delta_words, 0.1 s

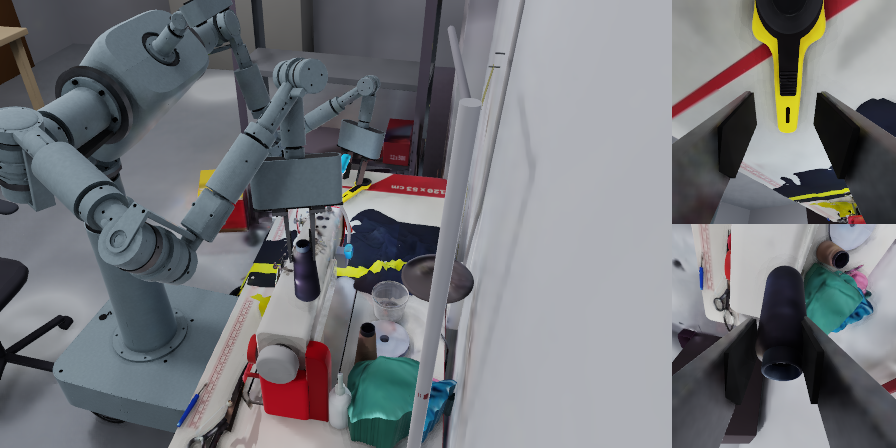R -62 599 717, 5 94 -34, 99 -1 13, 32. L 55 893 1451, -18 96 -21, 76 0 -65, 47. Camera 955, 0 60 80, 100 0 0

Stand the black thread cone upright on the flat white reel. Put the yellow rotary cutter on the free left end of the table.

R right 50 up 2 away 35 tipaway 0 close 32 L left 2 down 2 away 1 tipaway 0 close 1
